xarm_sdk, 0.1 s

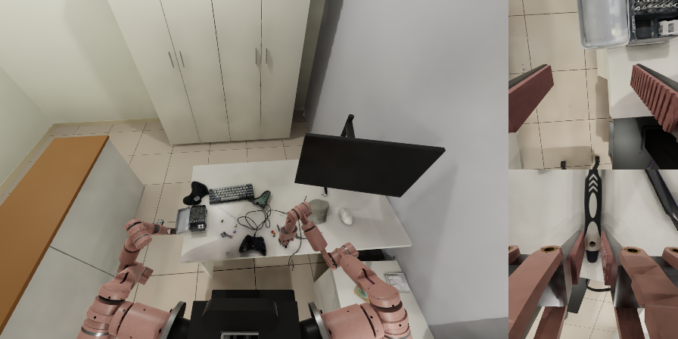R 386 -191 20, 0 0 -100, 29 -96 0, 15. L 395 437 143, 30 -1 -95, 2 -100 2, 72. Camera -53 -36 1205, 64 2 -77, 1 -100 -1
right.set_servo_cartesian([386.2, -190.7, 19.9, -179.9, 0.0, 17.0])
right.set_gripper_position(160)
left.set_servo_cartesian([395.3, 436.6, 143.1, 178.8, -17.7, 1.2])
left.set_gripper_position(754)

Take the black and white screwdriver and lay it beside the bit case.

right.set_servo_cartesian([385.5, -187.6, 34.0, -179.8, -0.1, 17.0])
right.set_gripper_position(57)
left.set_servo_cartesian([397.3, 415.2, 146.9, 176.4, -17.0, 1.5])
left.set_gripper_position(371)
